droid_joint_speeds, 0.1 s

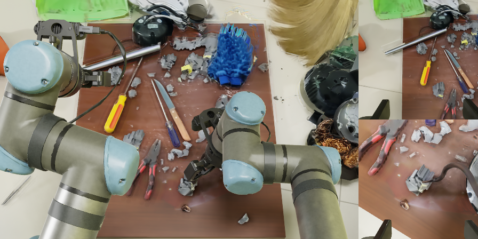R joints 89 -110 133 -106 -79 -30, 285 -19 123, -10 19 -98, 46 -86 -22, 87. L joints 72 -125 108 -98 -80 -16, 375 264 421, 47 1 -89, 0 -100 -1, 87. Camera -112 39 1263, 43 2 -90, 4 -100 0

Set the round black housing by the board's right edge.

[-0.73, 0.42, -0.61, 0.80, 0.32, -0.75, 0.00, 0.00, 0.00, 0.00, 0.00, 0.00, 0.00, 0.00]
